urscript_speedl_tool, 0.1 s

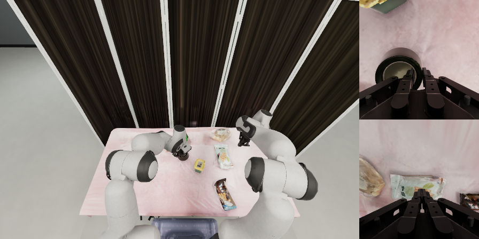R 442 952 641, -19 98 -1, 7 1 -100, 1. L -1 1086 626, 0 100 -2, -74 -1 -67, 15. Camera 1153, 0 73 68, 100 0 0

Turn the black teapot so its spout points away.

speedl(in_tool([0.000, 0.000, 0.000, 0.00, 0.00, 0.00]), a=5) # right
rq_move(255) # right
speedl(in_tool([0.000, -0.002, 0.023, 0.00, 0.00, 0.00]), a=5) # left
rq_move(255) # left
